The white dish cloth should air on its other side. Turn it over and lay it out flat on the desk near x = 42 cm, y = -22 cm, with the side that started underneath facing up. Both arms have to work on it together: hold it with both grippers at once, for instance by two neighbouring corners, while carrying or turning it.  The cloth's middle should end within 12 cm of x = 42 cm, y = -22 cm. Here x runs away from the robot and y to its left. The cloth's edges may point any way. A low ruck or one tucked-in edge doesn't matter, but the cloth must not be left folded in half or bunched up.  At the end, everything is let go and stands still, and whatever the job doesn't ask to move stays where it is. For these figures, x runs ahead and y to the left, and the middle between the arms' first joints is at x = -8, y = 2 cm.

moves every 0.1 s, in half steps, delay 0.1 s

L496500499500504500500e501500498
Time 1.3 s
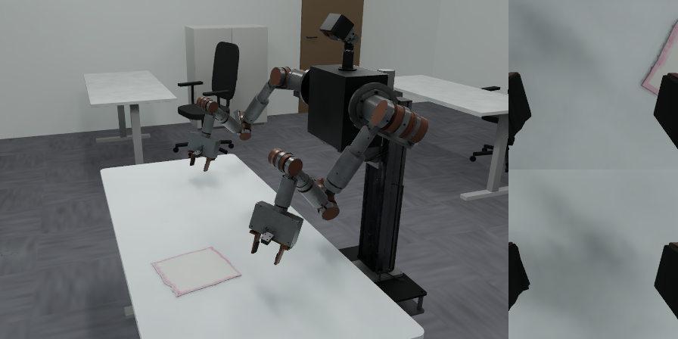C519 R435690792476597492415483551072e488663850 L509685577473596489415481549072e563668630

R507506505 L484496496497512503500e500502489
R507506505 L470494493493522506500e504504478
R506504502 L458494493491534507500e505506468
R506504502 L447496493490542509500e509506459
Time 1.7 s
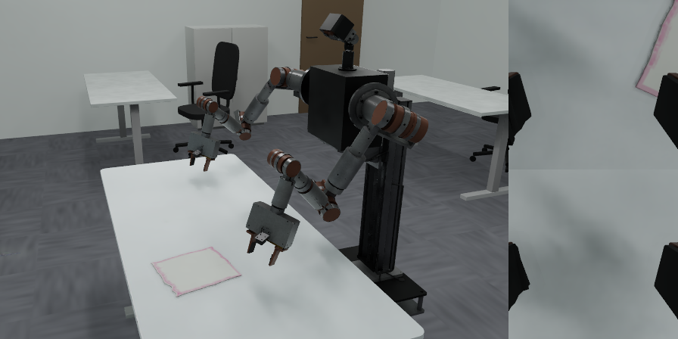C519 R435690792476597492415483551072e488663850 L503685577468594491425481564072e564668626

R504504501 L442498496488550510500e512506451
R502504501 L440500501485558512500e514506443
L437502509487564512500e517504436
L439506514488566510500e518502428
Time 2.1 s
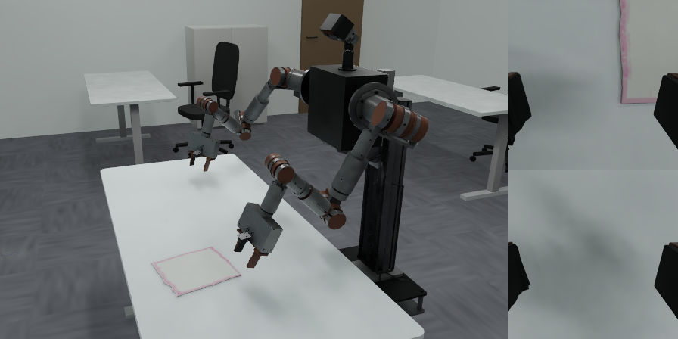C519 R435690792476597492415483551072e488663850 L490686578457590499463484591072e568670614

L447510523490568511500e521498427
L457512529489570513500e525496426
L467516533491568514500e526494422
L477520539495566513500e526488424
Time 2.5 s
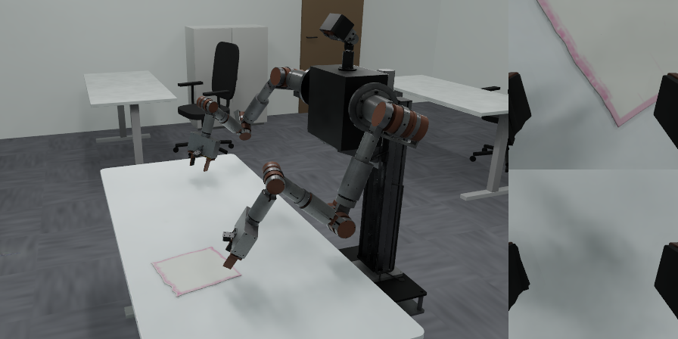C519 R435690792476597492415483551072e488663850 L479690585452586517517490598072e573669599

L489520536498564512500e526484424
L498518535501558513500e526480424
L505516532503552514500e528478429
L513516528504548512500e527476433
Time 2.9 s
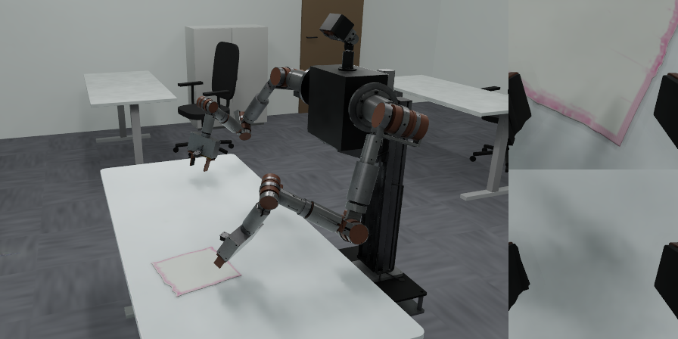C519 R435690792476597492415483551072e488663850 L478695594456581539560494580072e579666583

L515514523506540513500e525474437
L517510517508534514500e525474443
L519506511507528511500e522474451
L517502506507522511500e518474456
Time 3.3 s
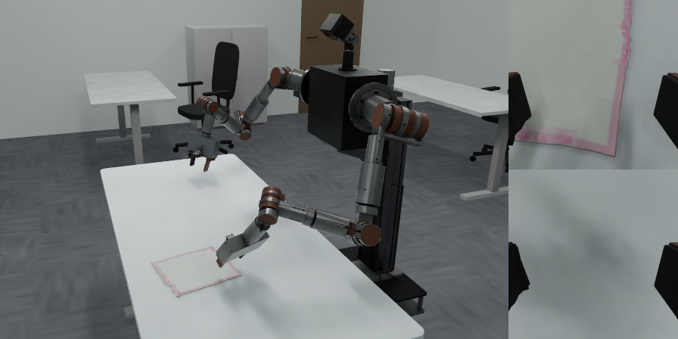C519 R435690792476597492415483551072e488663850 L482698598461574555579497561072e585661571

L514502503505518508500e516478463
L511500500504512506500e510480472
L506496500504508506500e509486480
L504496500503504503500e504492489
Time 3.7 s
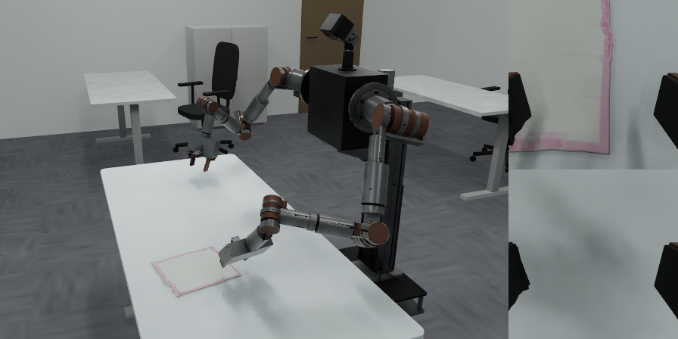C519 R435690792476597492415483551072e488663850 L484699598462570561585500553072e588657565

L502496501e501496496
L499494502
L497494503
L497494503
L499492502
L499496502
hold
L499500502500502500464
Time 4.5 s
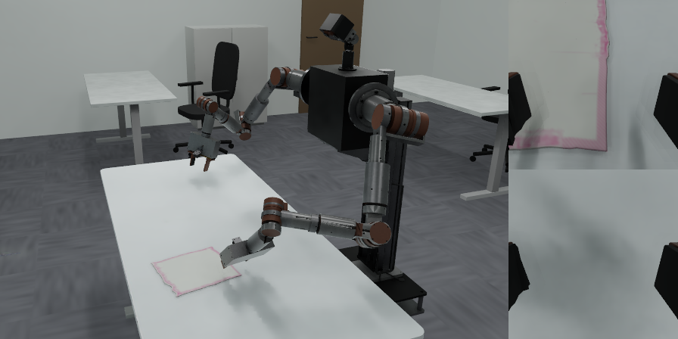C519 R435690792476597492415483551072e488663850 L485699598463569562585499553072e588657564

L499502502499502502464
L501504503499500502484
L503504503
L502504501
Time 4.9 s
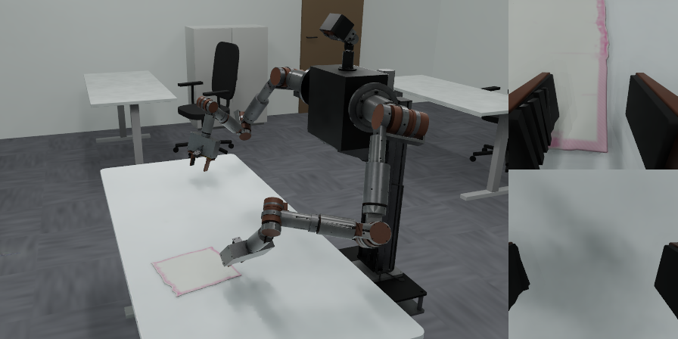C519 R435690792476597492415483551072e488663850 L485699598463569562585500552038e589657564

L500504500
L501506503
L501506503
L501504503498502499500
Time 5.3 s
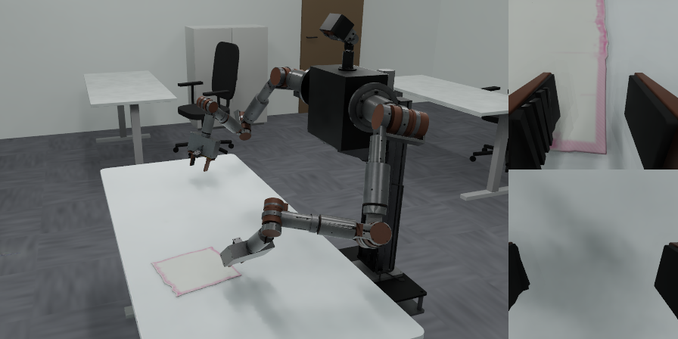C519 R435690792476597492415483551072e488663850 L485700599462569562585500552038e589657564

L501504503
L501504503
L501504503
L501504503
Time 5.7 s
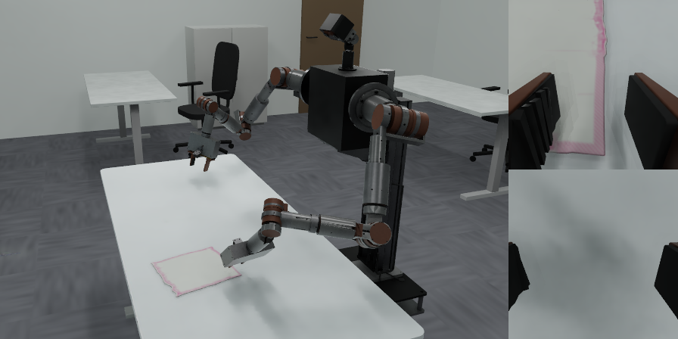C519 R435690792476597492415483551072e488663850 L485701599463570561586500552038e589657564

L502504501
L502506501
L499506502
L499504502
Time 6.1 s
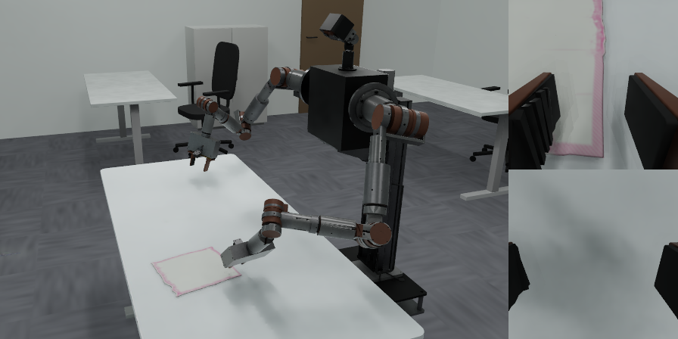C519 R435690792476597492415483551072e488663850 L485702599463570561586500551038e589658565

L500504500
L500506500
L500506500
L500504500
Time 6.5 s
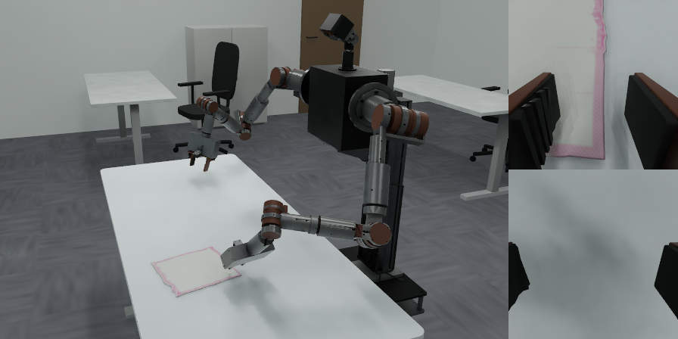C519 R435690792476597492415483551072e488663850 L485703599463570561586500551038e589658565

L500504500
L500506500
L502506501
L502506501
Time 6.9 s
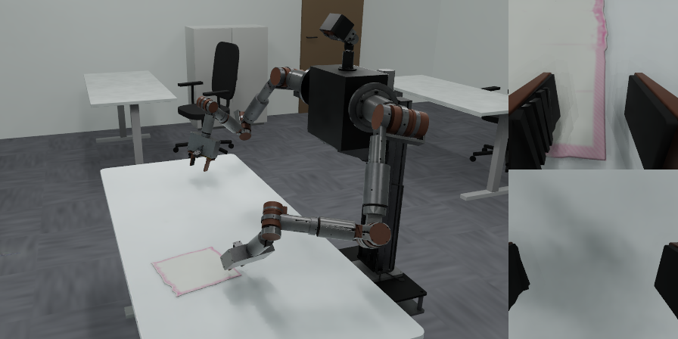C519 R435690792476597492415483551072e488663850 L485704599463570561586500551038e589658565

L500506500
L499504502
L499504502
L500506500
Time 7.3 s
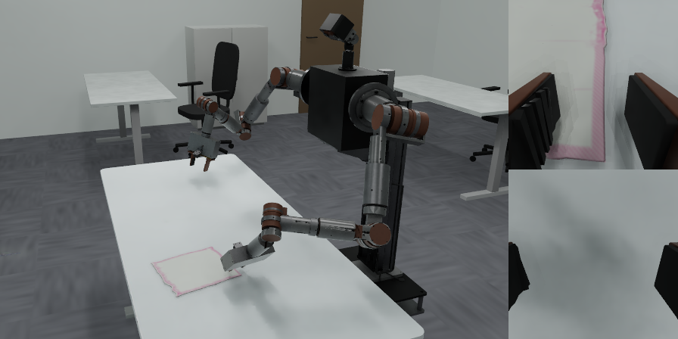C519 R435690792476597492415483551072e488663850 L485704599463570561586500551038e589658565

L500506500
L500504500
L500504500
L500506500
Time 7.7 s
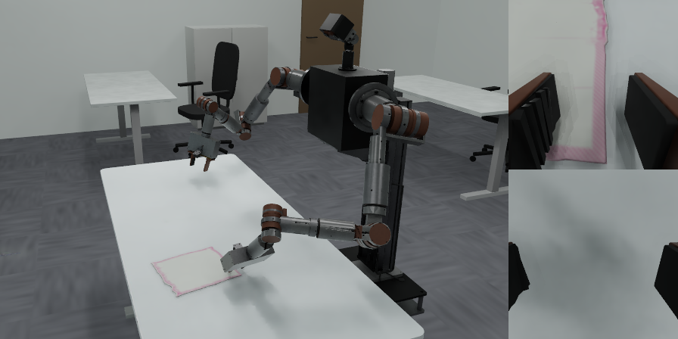C519 R435690792476597492415483551072e488663850 L485705599463570561586500551038e589658566

L500506500
L502506501
L500500500
L500500500
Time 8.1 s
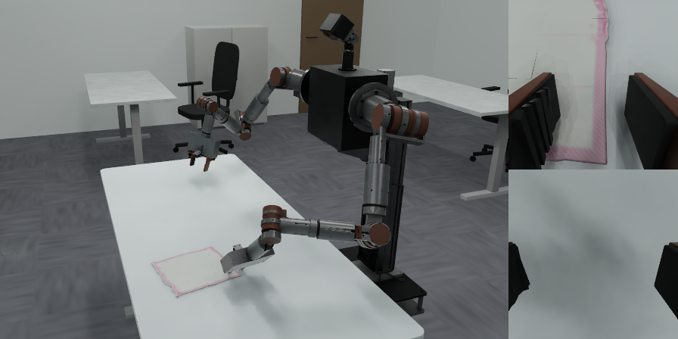C519 R435690792476597492415483551072e488663850 L485706599462569561586501551038e589659566

hold
hold
L500500500500500500463
L500498500500500500463
L500500500500500500484
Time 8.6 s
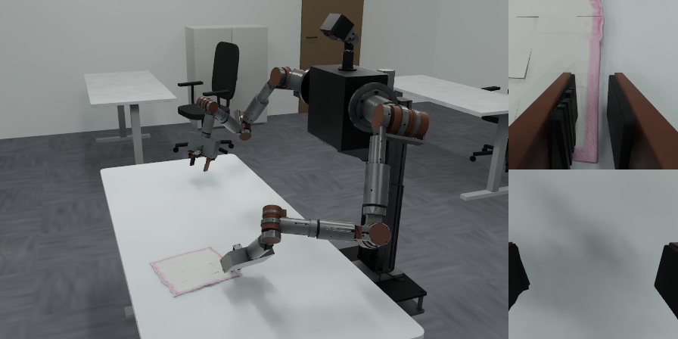C519 R435690792476597492415483551072e488663850 L485706599462569561586501551010e589659566

L500500500500500500492
L500500500500500500492
L500500500500500500492
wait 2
L501498509500506500492
L502498518500512500492
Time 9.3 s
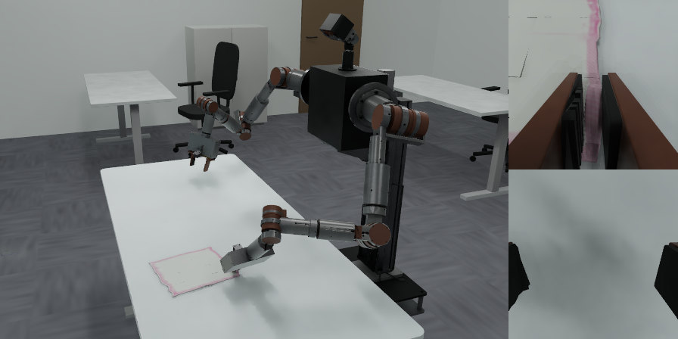C519 R435690792476597492415483551072e488663850 L485706600464570562587501550010e588658566

L501496520500512500492
L500496517500512500492
L501498515500510500492
L501498515500508500492
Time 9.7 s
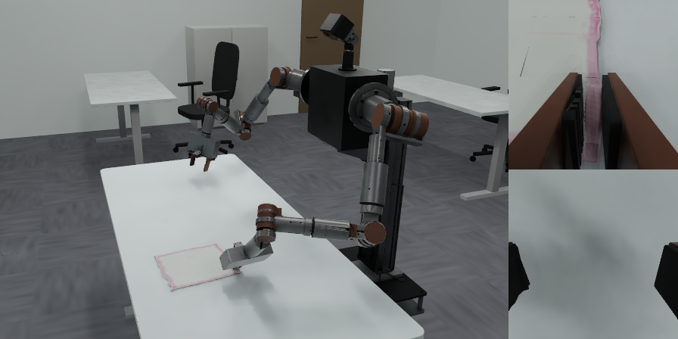C519 R435690792476597492415483551072e488663850 L486706604469570565591501542010e585657566

L500498511500508500492
L499498508500506500492
L500498511500506500492
L500498511500506500492
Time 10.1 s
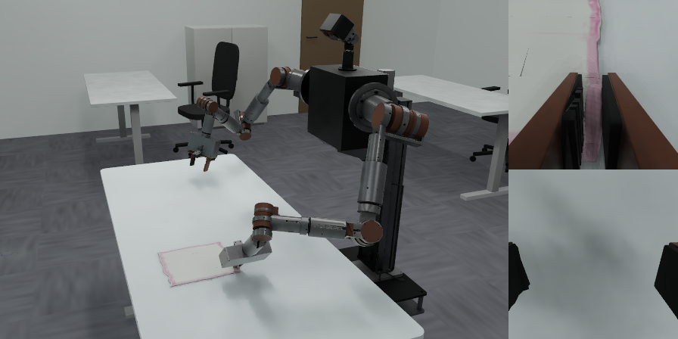C519 R435690792476597492415483551072e488663850 L486706606473570566593500537010e583657566

L501500509500506500492
L501500509
L499498508500504500492
L500500506500506500492
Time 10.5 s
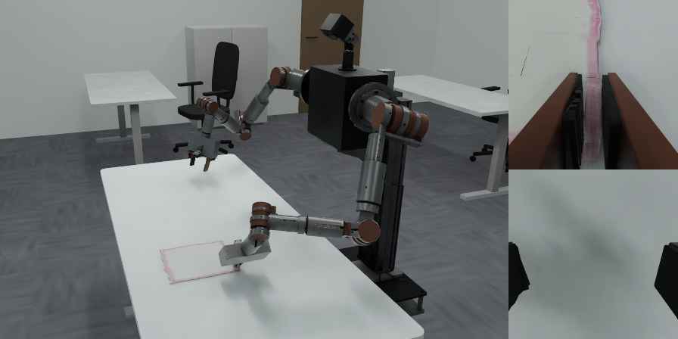C519 R435690792476597492415483551072e488663850 L487706608476570567594500534010e581656567

L500500504
L500498504500502500492
L500500504500504500492
L500500506
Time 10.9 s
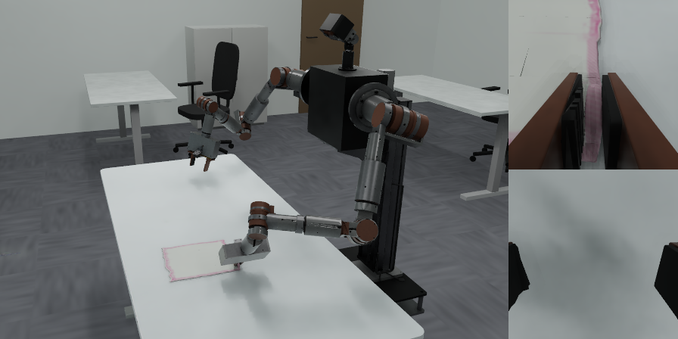C519 R435690792476597492415483551072e488663850 L487706609478570568595500531010e580656567

L500500506500504500492
L500500504
L499498504502502501492
L500500504500504500492
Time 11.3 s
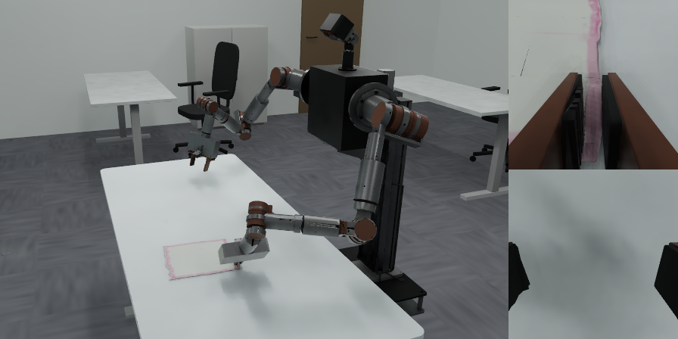C519 R435690792476597492415483551072e488663850 L487706610479570569596500529010e579656567

L500500504
L500498506500502500492
L500500504502504501492
L499500504
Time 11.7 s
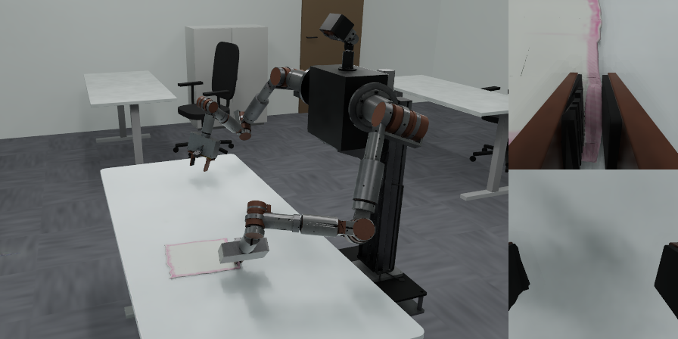C519 R435690792476597492415483551072e488663850 L487706611481570569597500526010e578655567

hold
hold
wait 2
R500502487498498499500e500500496
R505510453491490495500e496502482
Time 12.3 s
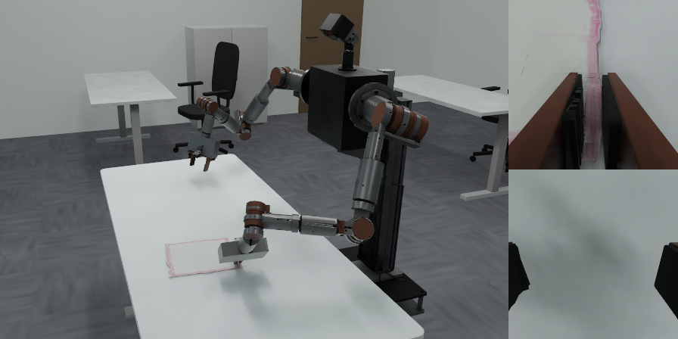C519 R436691791477597492415484550072e488664849 L487706611481569570597500526010e577655568

R509518407482480491500e492506465
R516522363473472488500e488506446
R530520326468466484500e483502430
R544512294464462482500e478498415
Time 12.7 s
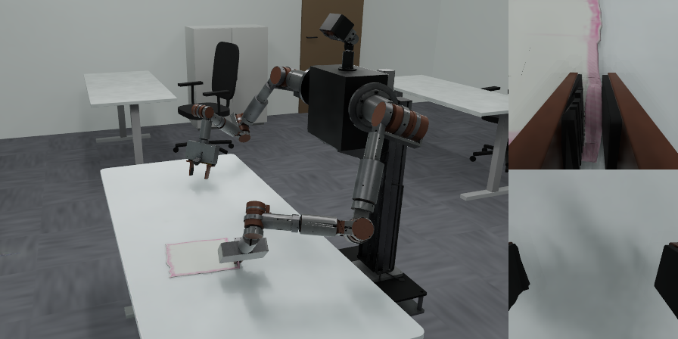C519 R439695763489595470406500533072e485664839 L487706611481569570597500526010e577655568

R560502273461460484500e478492404
R576492264461460485500e476484397
R590484267461462485500e477476396
R595480281466466489500e477466394
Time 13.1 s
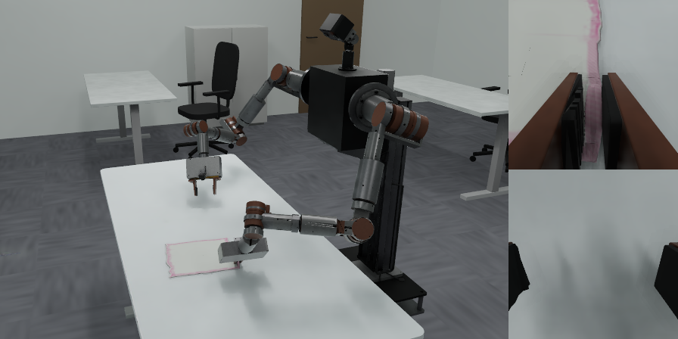C519 R455695713513581443401517501072e481660818 L487706611481569570597500526010e577655568

R594478296470472493500e478456392
R588482319477476500500e480450397
R572490345481480506500e485444403
R552496370486486510500e488444412
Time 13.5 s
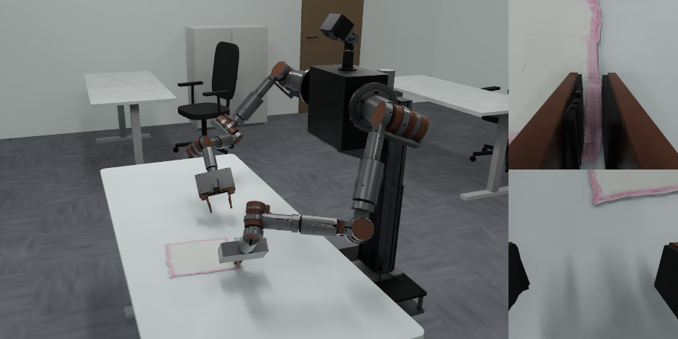C519 R473692673525569432403516480072e477651797 L487706611481569570597500526010e577655568

R535498394491492514500e490444422
R514500416492496516500e494448436
R500500436494496515500e497456450
R493500455497498514500e499466461
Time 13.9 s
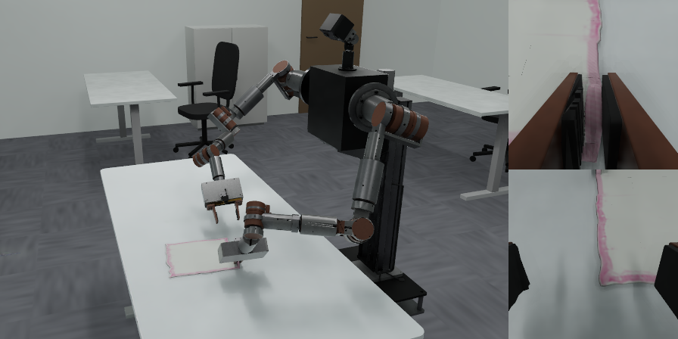C519 R476692654521567429403504475072e475641783 L487706611481569570597500526010e577655568

R496498477497500508500e499480480
R498500493e498492495
R501500498
R500500500
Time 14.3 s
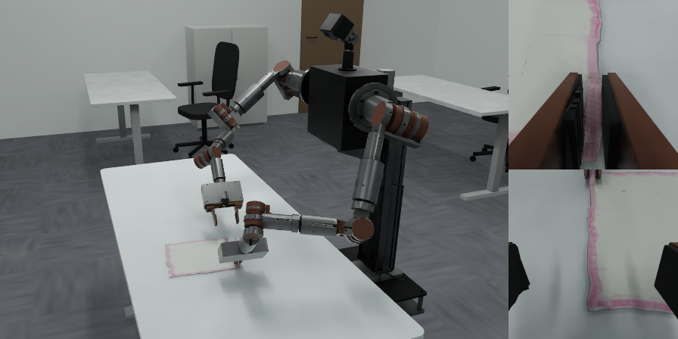C519 R476692650519566428403500475072e476638779 L487706611481569570597500526010e577655568

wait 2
R500518496e509506493
R502552490e528518481
R505560491e534520478
R506532496e517510487
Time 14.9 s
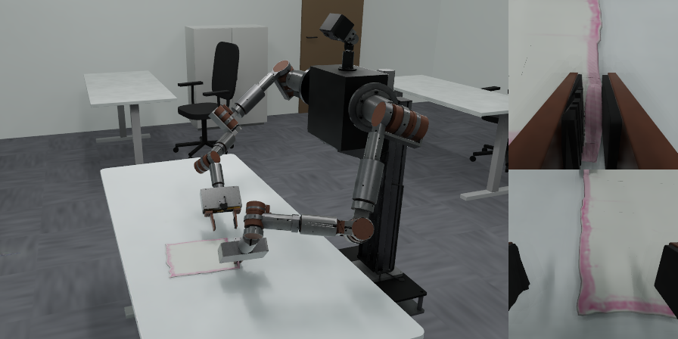C519 R476700649518567428403499475072e478639777 L487706611481569570597500526010e577655568

R503506499
hold
hold
hold
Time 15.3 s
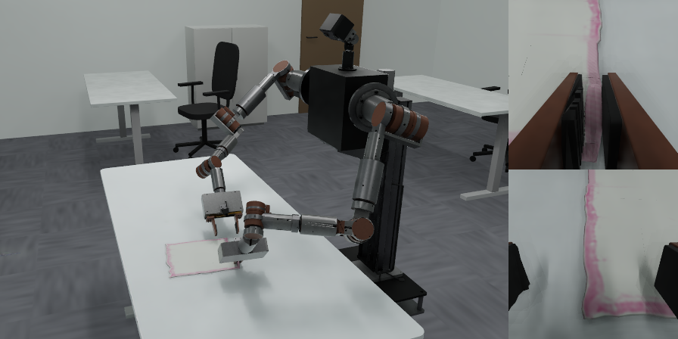C519 R476701649519567428403500475072e480640776 L487706611481569570597500526010e577655568

R500502500500500500464
R501504498500500500464
R503504499500498500485
R503504499
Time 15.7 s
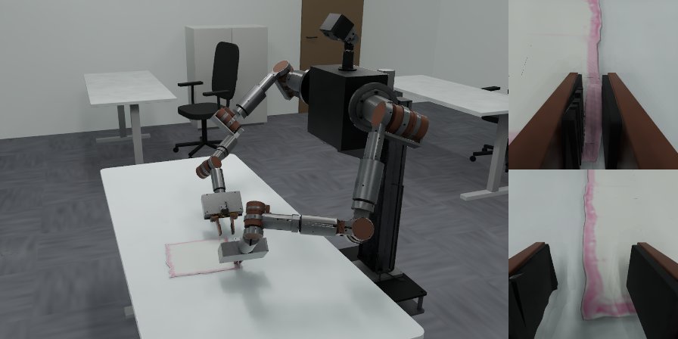C519 R476702649519567428403500474039e480640776 L487706611481569570597500526010e577655568

R501504498
R498506499
R500506500
hold
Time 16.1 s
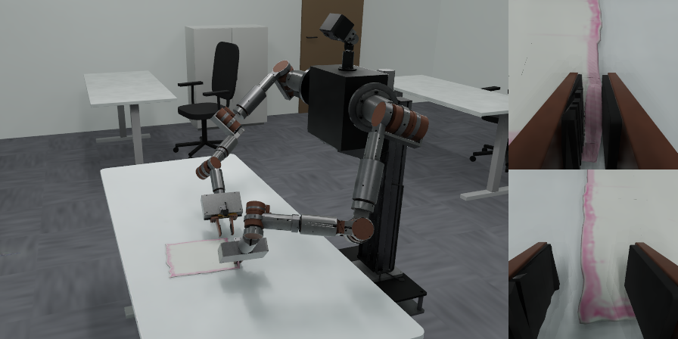C519 R476702648519567428403500474038e481640775 L487706611481569570597500526010e577655568

R500504500
R500506500
R500504500
R500504500
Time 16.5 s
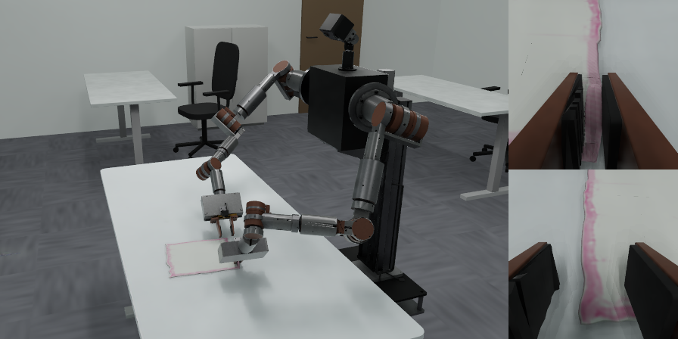C519 R476703648519567428403500474038e481641775 L487706611481569570597500526010e577655568

R500506500
R500506500
R500504500
R500504500
